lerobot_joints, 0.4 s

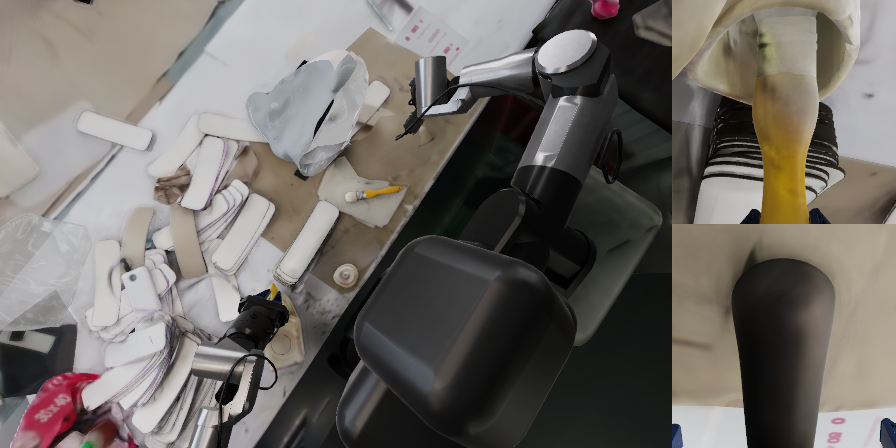R joints -29 -93 60 -99 128 -62 36, 262 -600 126, 2 -50 -86, 100 4 0, 76. L joints -40 68 -61 -122 -117 -48 98, 303 120 117, 14 -41 -90, 94 34 -1, 18. Camera 187 -4 1037, 9 -13 -99, -81 -58 0
{"right_j1.pos": -29.2, "right_j2.pos": -93.5, "right_j3.pos": 60.5, "right_j4.pos": -99.2, "right_j5.pos": 128.0, "right_j6.pos": -61.7, "right_j7.pos": 36.4, "right_grip.pos": 76, "left_j1.pos": -40.4, "left_j2.pos": 68.2, "left_j3.pos": -61.3, "left_j4.pos": -122.0, "left_j5.pos": -117.1, "left_j6.pos": -48.1, "left_j7.pos": 98.0, "left_grip.pos": 18}

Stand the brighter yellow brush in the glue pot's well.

{"right_j1.pos": -29.2, "right_j2.pos": -93.5, "right_j3.pos": 60.5, "right_j4.pos": -99.2, "right_j5.pos": 128.0, "right_j6.pos": -61.7, "right_j7.pos": 36.4, "right_grip.pos": 76, "left_j1.pos": -40.3, "left_j2.pos": 68.0, "left_j3.pos": -61.3, "left_j4.pos": -121.8, "left_j5.pos": -117.3, "left_j6.pos": -48.0, "left_j7.pos": 98.1, "left_grip.pos": 41}
